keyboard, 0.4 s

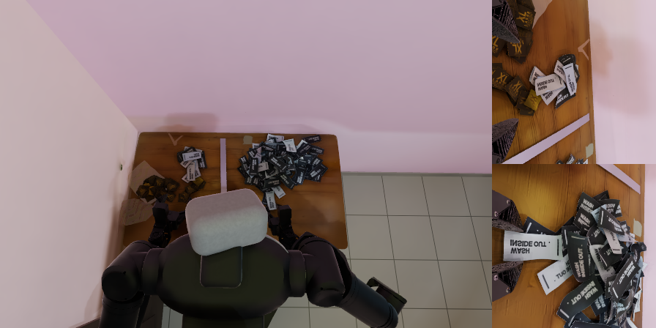R 127 1250 204, -16 72 68, 99 7 16, 38. L -272 1152 237, 12 57 81, 99 -1 -14, 92. Camera 1268, 1 95 31, 100 -1 0

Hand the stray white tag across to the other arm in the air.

R> a1 r1 s1 x8
